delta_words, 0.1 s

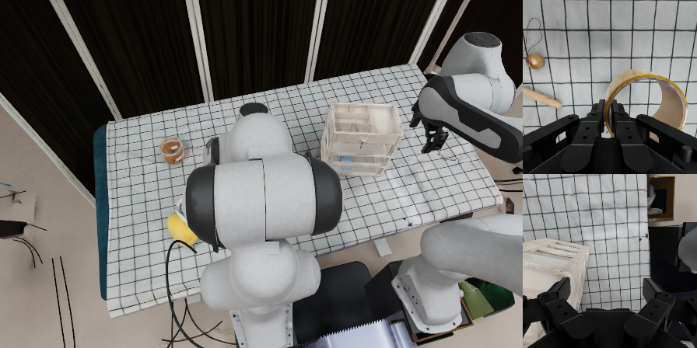R 449 803 596, -1 100 -2, 14 -2 -99, 85. L -20 986 563, -1 100 -2, 23 -2 -97, 7. Camera 1106, 0 86 51, 100 0 0

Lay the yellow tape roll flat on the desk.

L right 13 up 8 near 5 tipaway 1 ccw 1 tipright 1 close 7
